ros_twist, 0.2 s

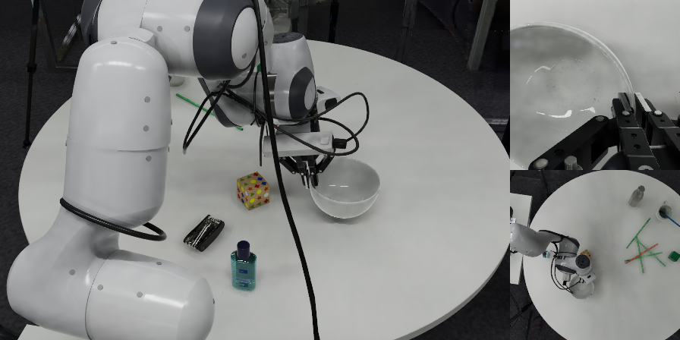R 568 -187 74, -2 -22 -97, 2 97 -22, 8. Camera -400 -254 910, 75 15 -64, 19 -98 0

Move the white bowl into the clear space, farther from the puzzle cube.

twist: {linear: {x: -0.001, y: -0.002, z: -0.026}, angular: {x: 0.00, y: 0.00, z: 0.00}}
gripper: {position: 0.000}
